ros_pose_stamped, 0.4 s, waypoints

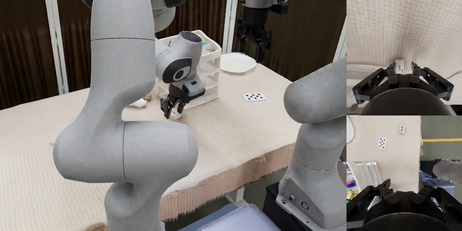R 326 -250 295, -3 0 -100, -100 -1 3, 85. L 489 -63 33, 23 7 -97, -25 97 1, 51. Camera -454 363 734, 75 -34 -57, -41 -91 0
right_pose: {position: {x: 0.3263, y: -0.2500, z: 0.2954}, orientation: {x: 0.712, y: -0.702, z: -0.008, w: 0.010}}
right_gripper: {position: 0.0849}
left_pose: {position: {x: 0.4892, y: -0.0627, z: 0.0331}, orientation: {x: -0.127, y: 0.985, z: 0.021, w: 0.119}}
left_gripper: {position: 0.0512}

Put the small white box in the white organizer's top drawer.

left_pose: {position: {x: 0.4985, y: -0.0700, z: 0.0178}, orientation: {x: -0.134, y: 0.984, z: 0.019, w: 0.120}}
left_gripper: {position: 0.0510}
